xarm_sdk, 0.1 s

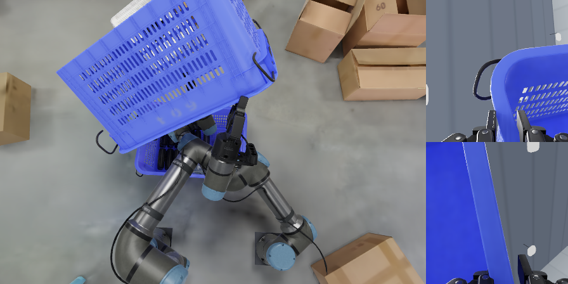R 742 146 659, 55 33 77, 78 11 -61, 25. L 470 -61 987, 73 -24 64, 67 4 -74, 25. Camera 194 1 1549, 27 2 -96, 4 -100 -1
right.set_servo_cartesian([742.0, 145.8, 658.6, -38.7, -11.2, -72.9])
right.set_gripper_position(242)
left.set_servo_cartesian([469.8, -60.8, 987.4, -49.2, 10.8, -98.7])
left.set_gripper_position(240)

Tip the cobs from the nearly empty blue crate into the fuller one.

right.set_servo_cartesian([742.6, 149.8, 656.2, -38.8, -9.6, -73.0])
right.set_gripper_position(0)
left.set_servo_cartesian([469.0, -71.2, 980.5, -49.9, 13.0, -99.8])
left.set_gripper_position(3)
